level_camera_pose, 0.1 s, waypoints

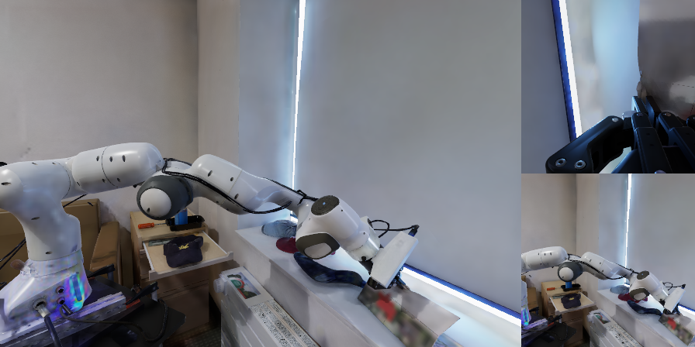R 400 380 630, 71 68 17, -63 73 -26, 8. Camera 476, 0 12 99, 100 -2 0
R600595408571568517437573474008

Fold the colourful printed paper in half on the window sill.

R601593407572567518438574474000
